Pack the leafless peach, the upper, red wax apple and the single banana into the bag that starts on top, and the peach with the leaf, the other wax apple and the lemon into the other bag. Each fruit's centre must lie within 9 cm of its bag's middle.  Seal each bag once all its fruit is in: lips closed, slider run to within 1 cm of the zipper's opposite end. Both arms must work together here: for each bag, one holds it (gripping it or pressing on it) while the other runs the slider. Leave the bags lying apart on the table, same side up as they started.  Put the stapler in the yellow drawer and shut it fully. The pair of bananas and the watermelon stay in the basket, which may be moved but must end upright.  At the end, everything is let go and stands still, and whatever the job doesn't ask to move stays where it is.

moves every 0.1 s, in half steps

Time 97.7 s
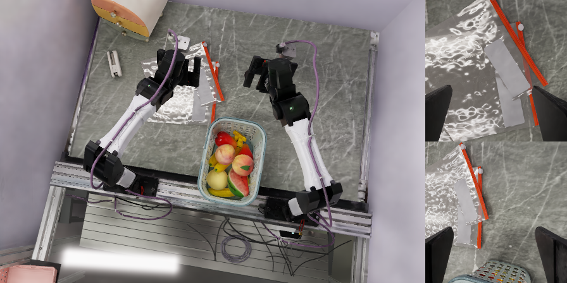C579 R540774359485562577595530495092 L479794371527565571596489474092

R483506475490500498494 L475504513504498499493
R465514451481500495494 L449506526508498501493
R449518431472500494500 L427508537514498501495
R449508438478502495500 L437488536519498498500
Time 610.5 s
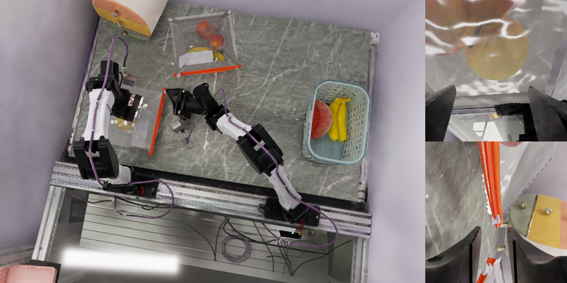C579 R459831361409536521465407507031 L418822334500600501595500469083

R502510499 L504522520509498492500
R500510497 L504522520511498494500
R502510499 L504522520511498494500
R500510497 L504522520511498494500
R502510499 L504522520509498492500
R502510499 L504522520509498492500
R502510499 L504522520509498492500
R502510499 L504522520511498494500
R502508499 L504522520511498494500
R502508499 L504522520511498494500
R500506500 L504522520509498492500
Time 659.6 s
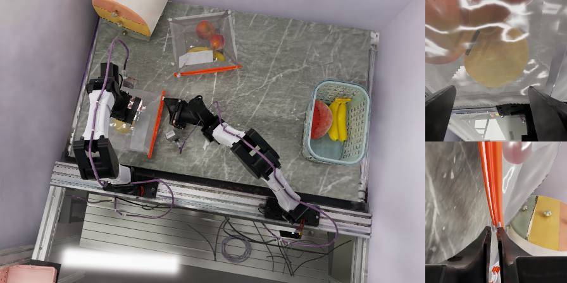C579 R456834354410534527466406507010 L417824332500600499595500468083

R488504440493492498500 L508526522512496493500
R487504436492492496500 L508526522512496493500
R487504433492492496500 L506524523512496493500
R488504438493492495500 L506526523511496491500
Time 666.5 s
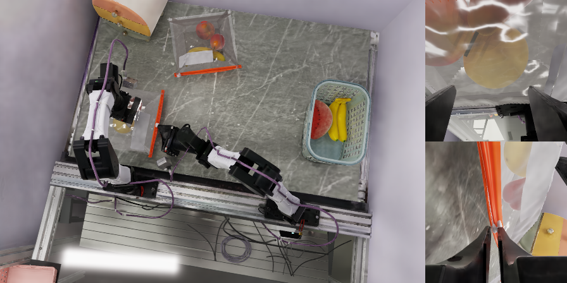C579 R450834326413542525461409515010 L416824332500600499595500469083

R480500387496488501500 L506522523512496493500
R479500386496488501500 L506522523511496491500
R480500384496488501500 L506524523511496491500
R481500389496488501500 L506522523512498493500
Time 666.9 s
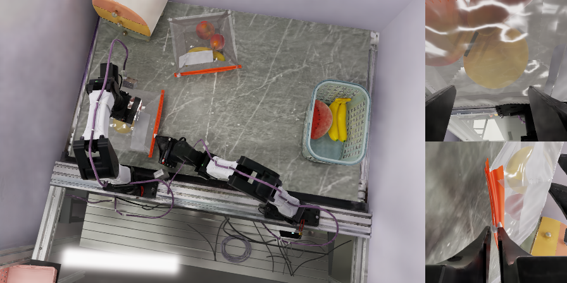C579 R449834315413542526460409515010 L416824332500600499595500469083

R481500391494486502500 L507520525512498493500
R482500399494486502500 L507520525512498493500
R483500406494486502500 L506522523512496493500
R485500412494486502500 L506520523512496493500
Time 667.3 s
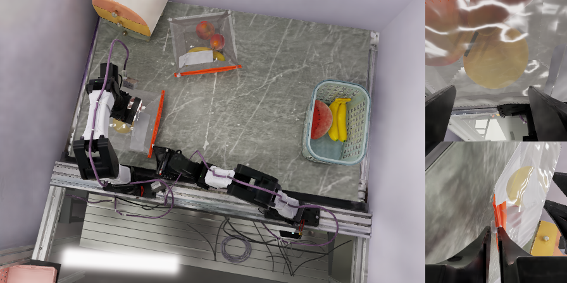C579 R447834306413542526460409515010 L416824332499600499595500467083

R487502415494486502500 L506520523512494493500
R489500416494486502500 L508522522512494493500
R492500424496486501500 L509522524512492493500
R495500434496488501500 L507520525514492491500
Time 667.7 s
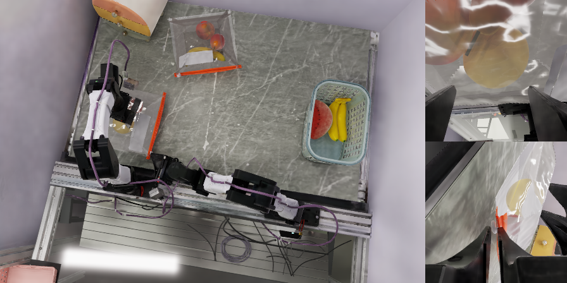C579 R445834300413542525461409515010 L416825332499600498594500466083

R499502449496488501500 L507522528514490491500
R502502462496488501500 L507522531515490493500
R506502472496488501500 L509522534516490492500
R507502477497488500500 L509522534516488492500
R506502482497488500500 L508520532516488492500
R508500488497488500500 L508520532516488492500
R508500491497488500500 L509520534516488492500
R508500488497488500500 L509520534516488492500
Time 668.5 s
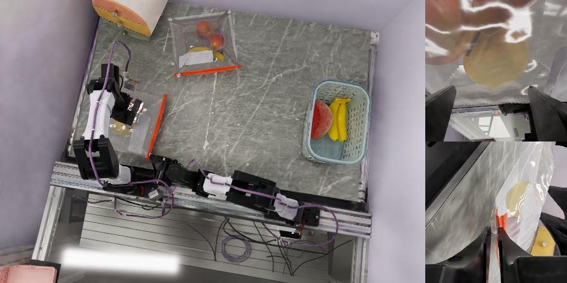C579 R444834299413542525461409515010 L416825331499600497594500465083

R508500488497488500500 L508522532516488492500
R510502490497488500500 L510522531516488492500
R510500490497488500500 L510522531516488492500
R508502488497488500500 L509522534516488492500
R510500490497490500500 L509522534516488492500
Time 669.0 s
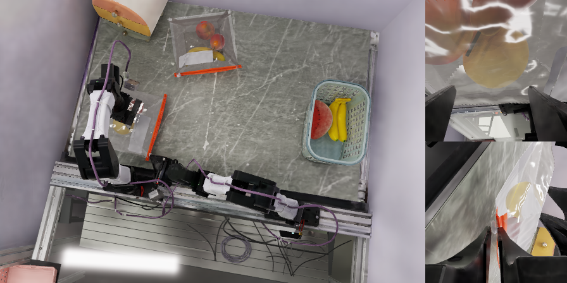C579 R444834299413542524461409515010 L416825331499600497594500465083

R510500490497490500500 L509522534516488492500
R510500490497490500500 L509520534516488492500
R510500490497490500500 L509520534516488492500
R510500490497490500500 L509520534516488492500
R510500490497490500500 L510522531516488492500
R510500490497490500500 L510522531516488492500
R510500490497490500500 L510522531516488492500
R508500494497498500514 L509522534516488492500
R507500496497506500511 L509522534515488490500
R506500498497506500509 L509522534516488492500
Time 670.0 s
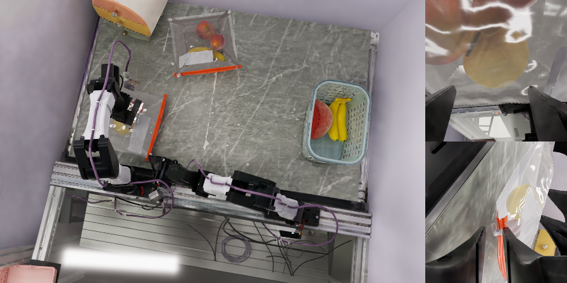C579 R444834297412542522461409516021 L416825331499600497594500465083

R508500504500508500500 L509520534516488492500
R513498515502508499500 L510520531516488492500
R515498524502510499500 L509520534516488492500
R516498529503510500500 L510522531515488490500
R518498532503510500500 L510522531515488490500
R518498534503508500500 L510520531516488492500
R519498539503510500500 L510520531516488492500
R520498540503510500500 L508520532516488492500
R519498539504508499500 L509522534515488490500
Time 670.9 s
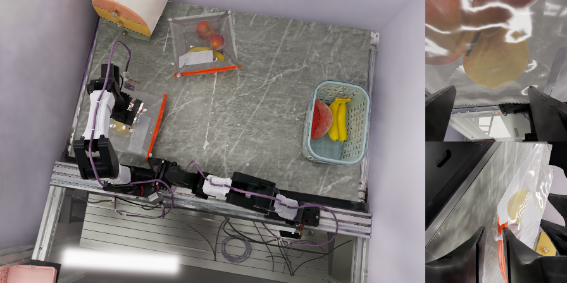C579 R443834296412542521461409517021 L416825331499600497594500465083

R519498539504508499500 L509522534515488490500
R518498537504508499500 L510520531516488492500
R517498533504508499500 L510520531516488492500
R517498530504508499500 L510520531516488492500
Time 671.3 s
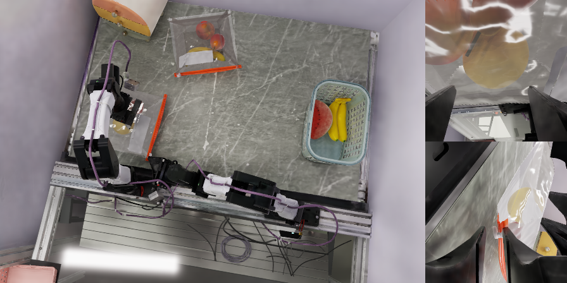C579 R444834297412542521461409517021 L416825331499600497594500465083

R517498530504508499500 L510522531515488490500
R517498530504508499500 L510522531515488490500
R514498527504508499500 L510520531515488490500
R512498518504506499500 L508520532516488492500
R506498508 L510520531516488492500
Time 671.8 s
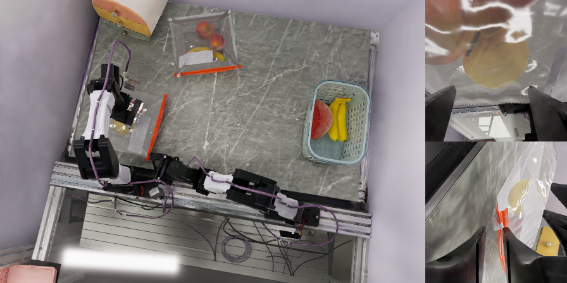C579 R445834301412542524461409518021 L416825331499600497594500465083

R505498503 L510522531515488490500
R504498502 L510522531515488490500
R504500499 L510520531515488490500
R504500499 L510520531516488492500
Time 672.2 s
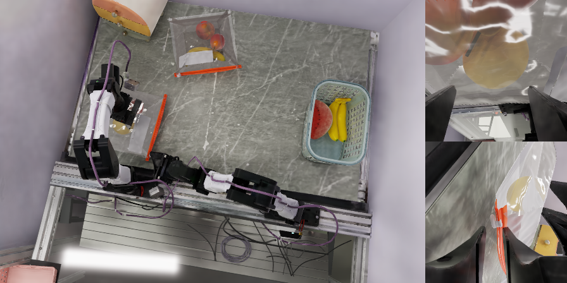C579 R445834301413542525462409517021 L416825331499600497594500465083

R503500497 L510520531516488492500
R503502497 L510522531515488490500
L508520532515488490500
L508520532515488490500
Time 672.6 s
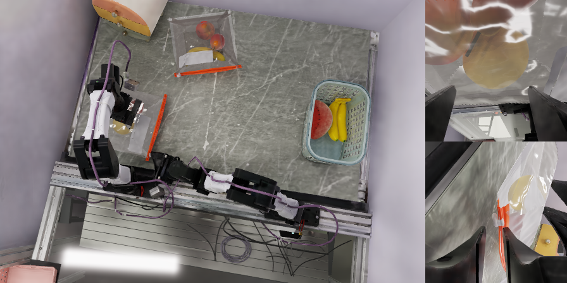C579 R446834301413542525461409517021 L416825331499600497594500465083

L510520531515488490500
R499496498 L510520531515488490500
R499496498 L510520531515488490500
R496494498 L510520531515488490500
R492492499 L510520531515488490500
R493494501 L510520531516488492500
R492492499 L510520531516488492500
R493494501500500500495 L510520531516488492500
R493492501500500500495 L510520531515488490500
R493492501500500500491 L510522531515488490500
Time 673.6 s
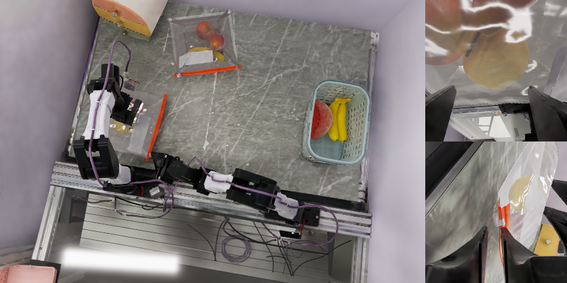C579 R446834301413542525461409517016 L416825331499600497594500465083

R493492501500500500492 L510522531515488490500
R493492501500500500493 L510522531515488490500
R493492501500500500495 L510520531516488492500
R492490499500500503495 L510520531516488492500
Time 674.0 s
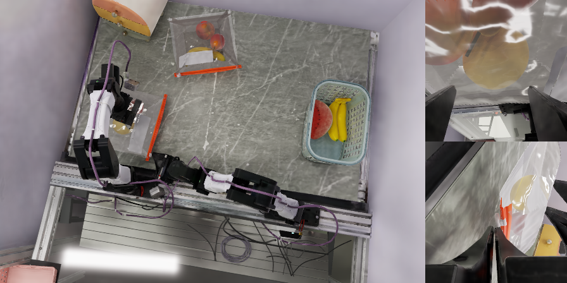C579 R446835301413543526460410517002 L416825331499600497594500465083

R492490499 L510520531515488490500
R495494497 L510520531515488490500
R495494497 L510520531515488490500
R495494497 L510520531515488490500
R495494497 L510520531515488490500
R495496497 L510522531515488490500
R495496497 L510520531515488490500
R497496497 L510520531515488490500
R497496497 L510520531515488490500
R497498497 L510520531516488492500
L510520531515488490500
L510520531515488490500
L510520531515488490500
L510520531516488492500
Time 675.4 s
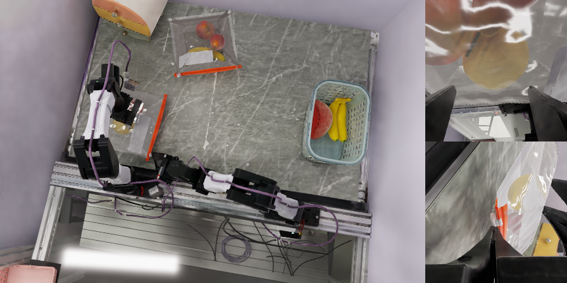C579 R445834302413543526461410518000 L416825331499600497594500465083

L510520531516488492500
L510520531515488490500
L510520531515488490500
L510520531515488490500
L510520531515488490500
L510520531515488490500
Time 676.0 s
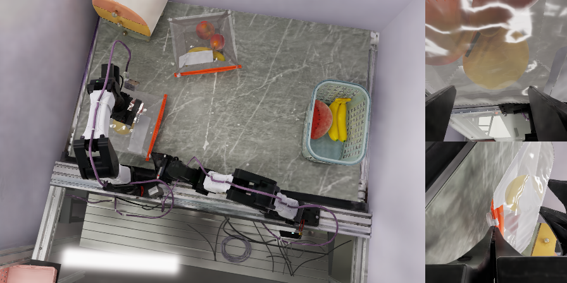C579 R445833302413541526462409517000 L416825331499600497594500465083

R503504500 L510520531515488490500
R503506500 L510520531515488490500
R503506500 L510520531515488490500
R504506502 L510520531515488490500
R502506496 L510520531516488492500
R501506492 L510520531516488492500
R500508487 L510520531515488490500
R497508484 L510520531515488490500
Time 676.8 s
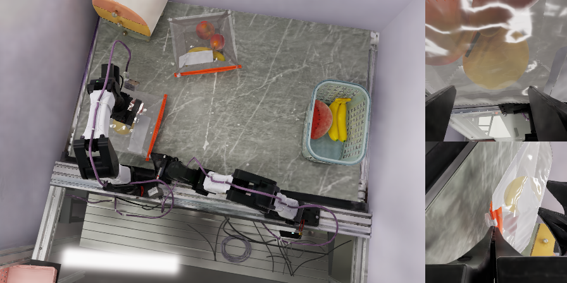C579 R444833301413541526463409517000 L416825331499600497594500465083

R496508483 L510520531515488490500
R498508481 L510520531515488490500
R498508481 L510520531515488490500
R495510478 L510520531515488490500
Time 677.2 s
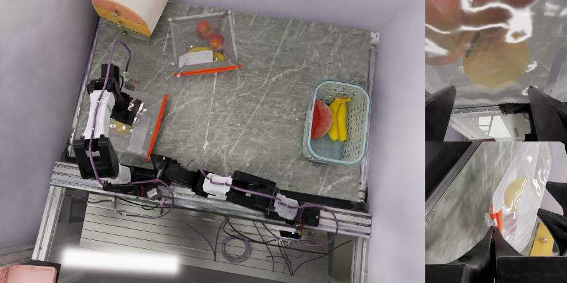C579 R444833300413541528462409516000 L416825331499600497594500465083

R496510480 L510520531516488492500
R495510481 L510520531515488490500
R495510481496496498500 L510520531515488490500
R496510483496496498500 L510520531515488490500
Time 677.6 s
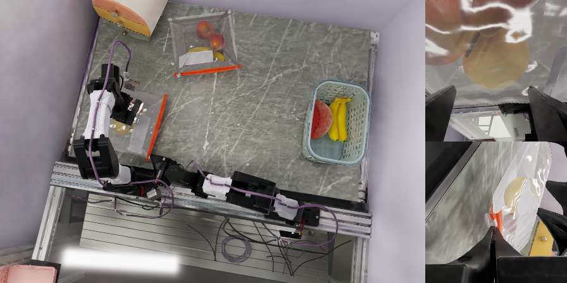C579 R444833299413541529463409517000 L416825331499600497594500465083

R496510483496496498500 L510520531516488492500
R496510483497494497500 L510520531515488490500
R496510483497494497500 L510520531515488490500
R495510484497494497500 L510520531515488490500
R496510485497494497500 L510520531516488492500
R496510485497496497500 L510520531515488490500
R496508485497496497500 L510520531515488490500
R496508485 L510520531515488490500
R497508487 L510520531516488492500
R498508488 L510520531516488492500
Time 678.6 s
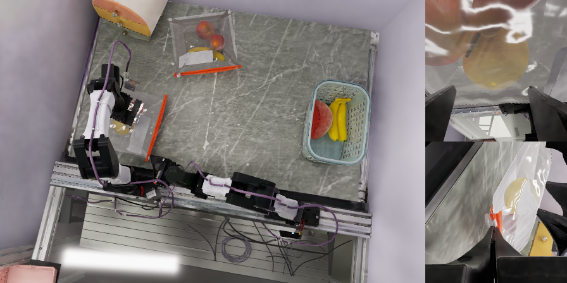C579 R444833299413541529462409517000 L416825331499600496593500464083

R500508490 L510520531515488490500
R499508493 L510520531515488490500
R499508493 L510520531515488490500
R501508494 L510520531515488490500
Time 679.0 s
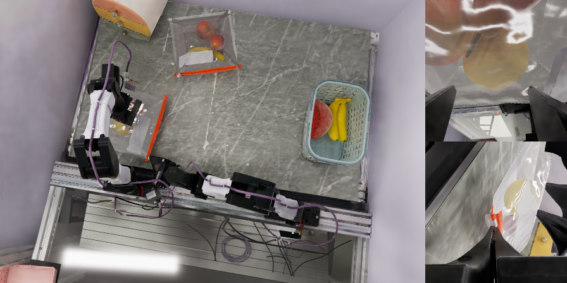C579 R444833298413541528462409517000 L416825331499600496593500464083

R501508494 L510520531515488490500
R502508496 L510520531515488490500
R502508496 L510518531516488492500
R500508497 L510520531516488492500
R500508497 L510520531515488490500
R500508497 L510520531515486490500
R500508497 L510520531515486490500
R502508499 L510518531515488490500
R502506499 L510518531515488490500
R502506499 L510518531515486490500
R515502496 L510518531515486490500
R528496493 L510518531515486490500
R548484492 L510518531515488490500
R565474491 L510518531516488492500
R582452508502506499507 L507508528516486492500
R590416550508520506507 L506500523515486490500
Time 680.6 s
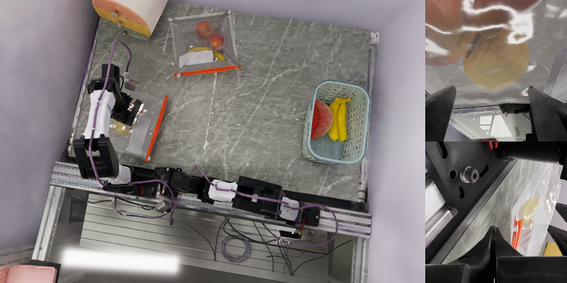C579 R449835286413548513455413518002 L416825331499600496593500464083

R576406575512528511507 L506498523515488490500
R580406592512534508524 L505490522515488490500
R588418601508540501524 L504482520518488490500
R596434605505544496517 L504478520518486490500
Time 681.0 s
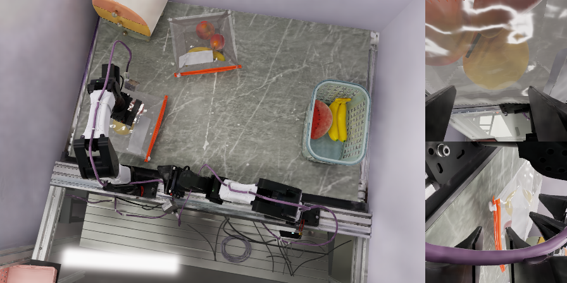C579 R456823287412545512457412519027 L416825331499600496593500464083

R610424609502548493534 L502448519518488490500
R591444599503544495532 L502450519516488492500
R605444603500548490522 L501422520516488492500
R615440610497550487534 L500394531522488492500
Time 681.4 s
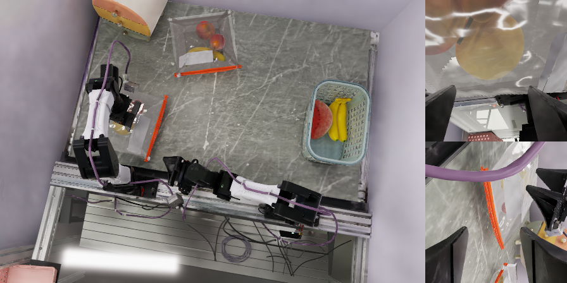C579 R464815292414549516456414527064 L417822328501600491594496465083

R602450603501548489533 L497400541527488496500
R606426607502550490523 L498388538527490496500
R576436593507542496500 L500404526523490497508
R560448586510538497500 L499408527525490495508
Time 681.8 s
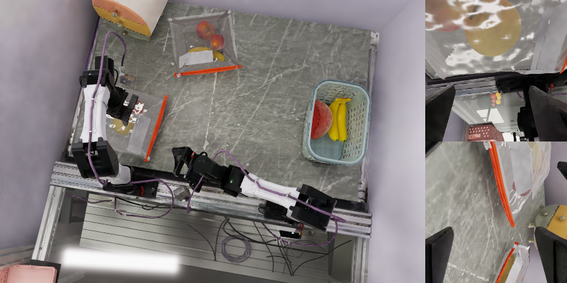C579 R473810296419556519453420536092 L416811330502600493594496466088

R546458579514534501500 L499422527526490497506
R540466578517532502500 L501434523523490497500
R536462579518532503500 L499440527526490497500
R533458579519532505500 L498442530526490497500
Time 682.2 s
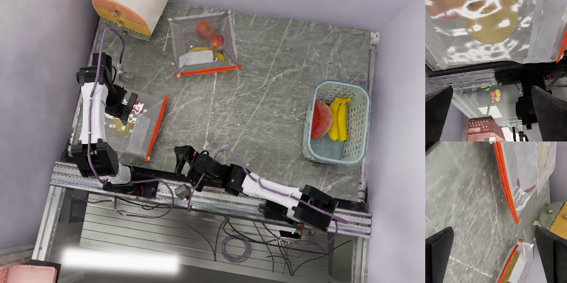C579 R476811297421558520452421539092 L416806330502600491594495466090

R531458573519530505500 L498444530529490497500
R521460555518524506500 L498444533529490497500
R513470538515518503500 L500446531529490497500
R509484526511514501500 L500450531529490497500
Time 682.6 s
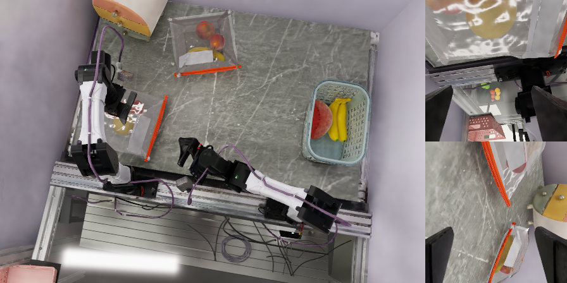C579 R478806304421555529458418539092 L416803330502600490594495466090

R505494519510510500500 L500456531529490497500
R503498513507506499500 L500462531529490497500
R501500507 L498462533532490498500
R501504502 L499462534532490498500
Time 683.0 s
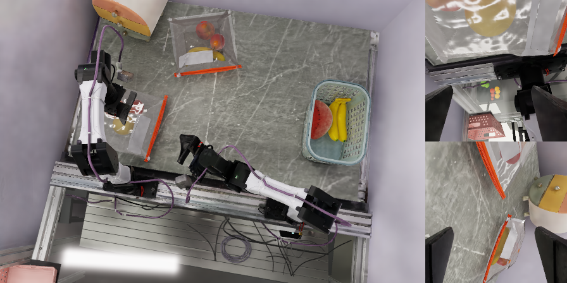C579 R479805306422553534460417538092 L416803330502599490594495466090

R499506498 L499462534532490498500
R500508497 L500466531530492499500
R500508497 L499474524524494498500
R500510497 L499482514517496499500
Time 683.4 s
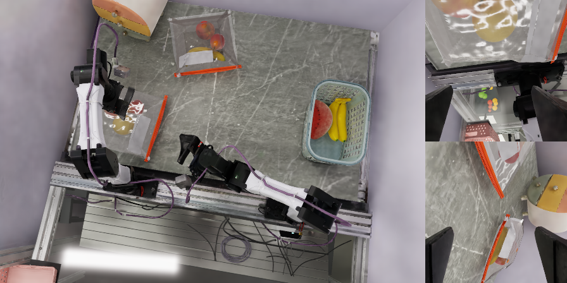C579 R479804306422553535460416537092 L416799333503600500595497469090

R500510497 L499492508510498500500
R500508497 L499500506
R500510497 L500504503
R500510497 L500504500
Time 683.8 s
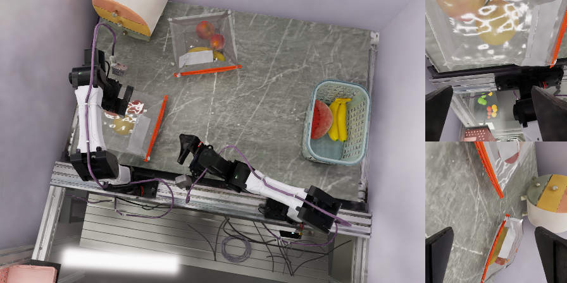C579 R479804306422553535460416537092 L416798334503600504595498470090

R500510497 L500504497
R502508499 L500504497
R502508499 L500504497
R502508499 L500504497
R502508499 L500504497
R502508499 L500504497
R502508499 L500504497
R502506499 L500504497
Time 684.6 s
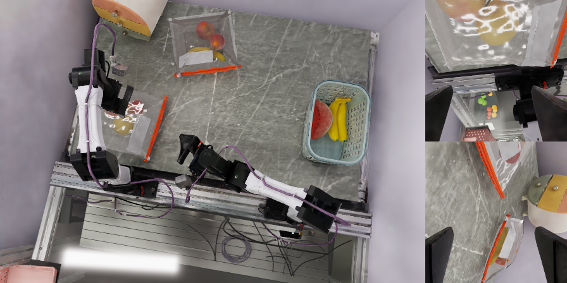C579 R479805306423553535459416537092 L416798334503600504595498470090

R502504499 L500504497
R503504497 L500504497
R502504499
R502504499
R502504499
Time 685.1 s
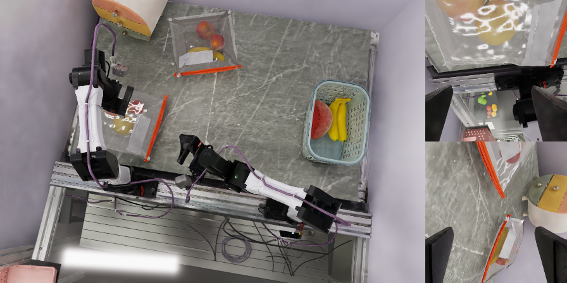C579 R479805306423553535459416537092 L416798333504600504595498470090

hold
hold
hold
hold
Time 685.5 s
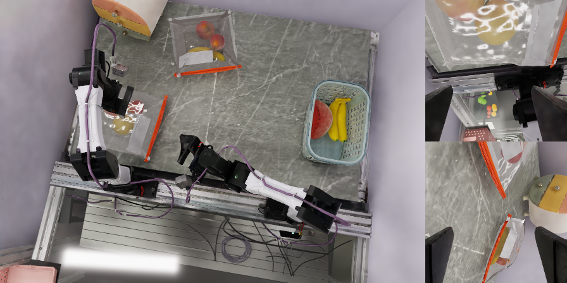C579 R479806306423553534459417537092 L416798333504600504595498470090

hold
hold
hold
hold
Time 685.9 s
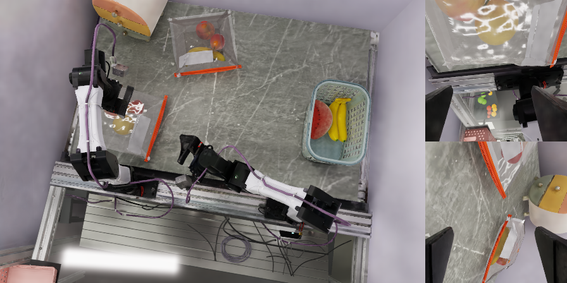C579 R479806306423553534459417537092 L416798333504600504595498470090

hold
hold
hold
hold
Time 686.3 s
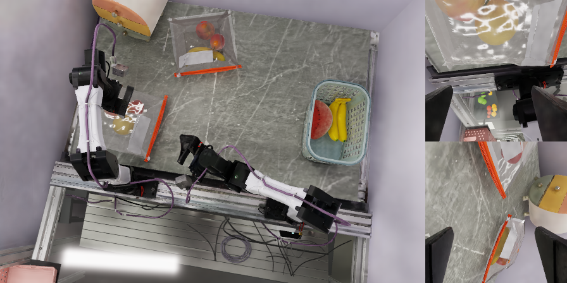C579 R479806306423553534459417537092 L416798333504600504595498470090

done
